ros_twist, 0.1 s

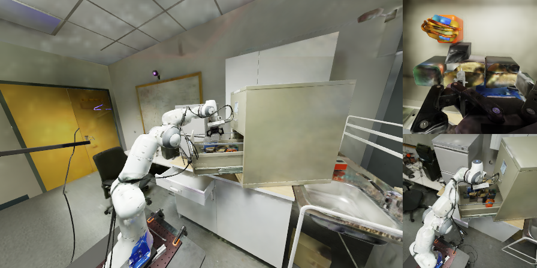R 709 -119 360, 11 -8 -99, -56 82 -13, 81. Camera -168 -561 658, 80 55 -24, 55 -83 -6

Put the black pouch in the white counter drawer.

twist: {linear: {x: 0.013, y: -0.061, z: -0.053}, angular: {x: -0.02, y: 0.02, z: 0.01}}
gripper: {position: 0.081}
